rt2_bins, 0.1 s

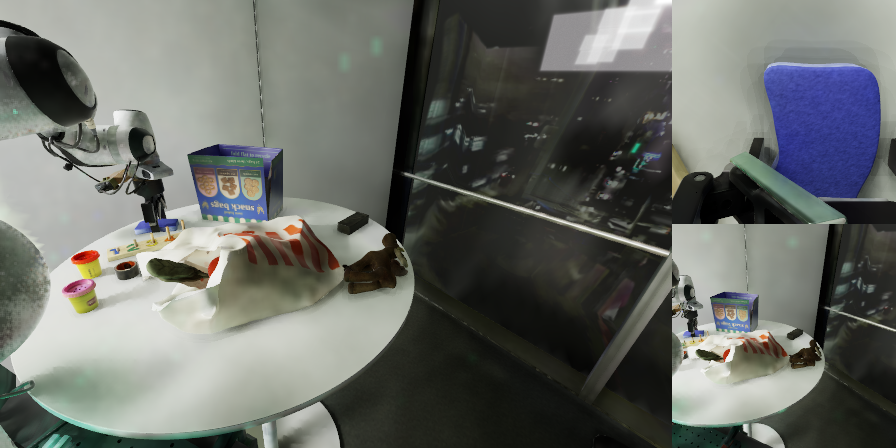R 569 510 4, 1 0 -100, 76 65 1, 88. Camera 33 -321 426, 84 33 -43, 39 -92 4

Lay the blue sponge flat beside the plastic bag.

0 128 128 128 128 128 128 0
